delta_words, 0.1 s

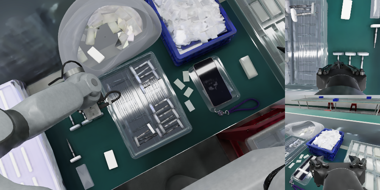R 428 928 371, -64 57 51, 62 0 78, 89. L -166 1125 191, 0 100 -1, -89 0 -46, 5. Camera 1144, 0 98 20, 100 0 0

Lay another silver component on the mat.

L right 0 tipaway 0 close 5
